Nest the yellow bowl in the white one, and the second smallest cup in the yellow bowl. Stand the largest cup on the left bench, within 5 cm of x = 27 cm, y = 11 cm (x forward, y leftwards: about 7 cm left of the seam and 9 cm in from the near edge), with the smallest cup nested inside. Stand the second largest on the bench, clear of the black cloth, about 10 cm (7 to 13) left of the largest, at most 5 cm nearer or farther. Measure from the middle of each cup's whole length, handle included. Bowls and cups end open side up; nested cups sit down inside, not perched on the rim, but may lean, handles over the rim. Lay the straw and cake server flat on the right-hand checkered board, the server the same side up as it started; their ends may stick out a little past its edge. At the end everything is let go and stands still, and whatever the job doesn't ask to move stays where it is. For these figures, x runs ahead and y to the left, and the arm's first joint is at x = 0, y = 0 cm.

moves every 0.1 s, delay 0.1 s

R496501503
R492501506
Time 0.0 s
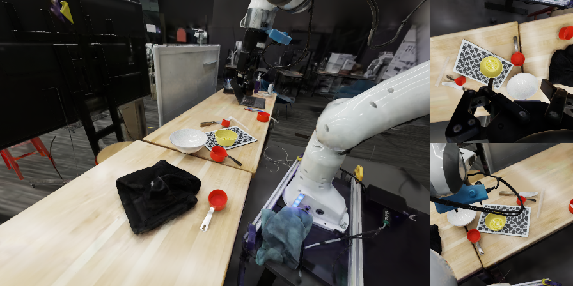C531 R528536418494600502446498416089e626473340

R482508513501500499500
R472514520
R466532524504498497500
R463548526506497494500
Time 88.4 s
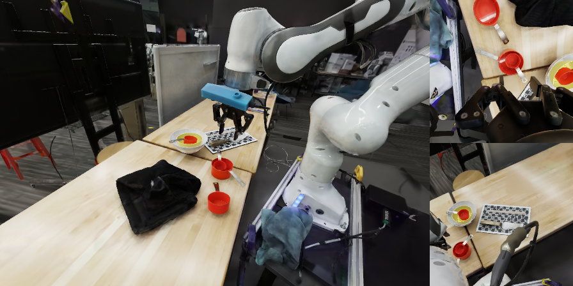C531 R515572381497600506416495555060e631472360

R503497488494497497526
R503498488494497497516
R502498488494497497507
R502498489494497497500
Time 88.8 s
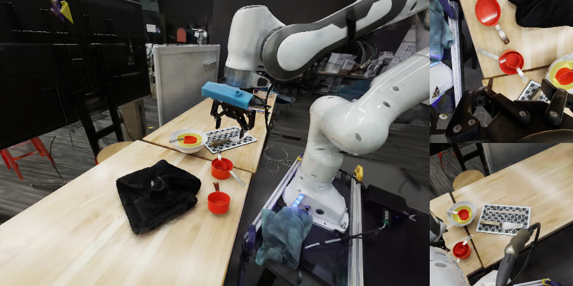C531 R515572381498600505416496554090e631472361

R501498491495498498500
R500499495497499499500
R500500498
hold
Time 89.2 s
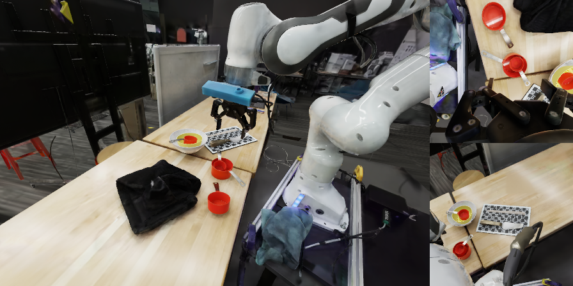C531 R516571378499600500415499553089e631472362

hold
hold
hold
hold
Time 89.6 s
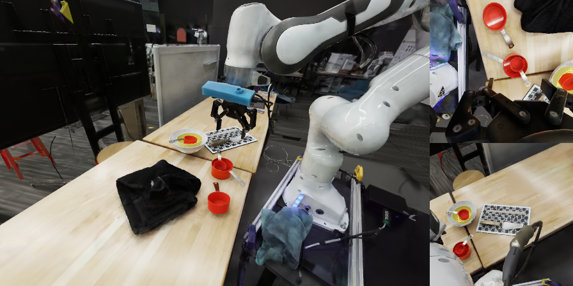C531 R516571378500600500415500552089e631472362

hold
hold
hold
hold
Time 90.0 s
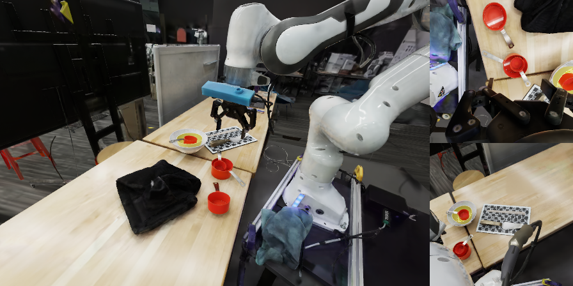C531 R516571378500600500415500552089e631472362

hold
hold
hold
hold
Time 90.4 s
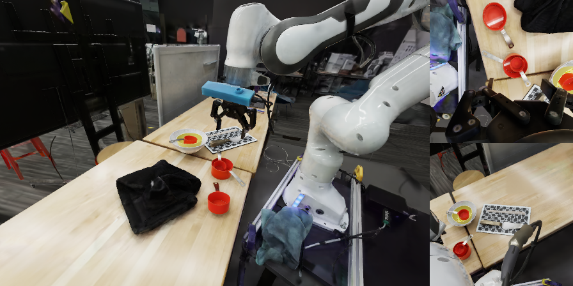C531 R516571378500600500415500552089e631472362

hold
hold
hold
hold
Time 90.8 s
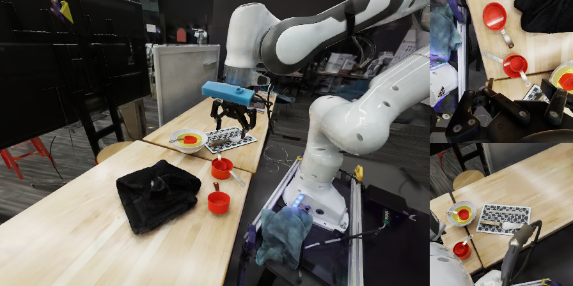C531 R516571378500600500415500552089e631472362

done
